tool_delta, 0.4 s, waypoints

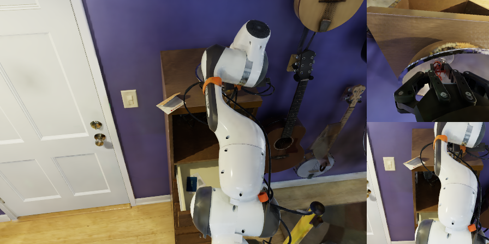R 160 637 856, -13 86 48, -98 -3 -21, 31. Camera 1278, 0 71 70, 100 0 0

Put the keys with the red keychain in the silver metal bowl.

R498500498500499500512
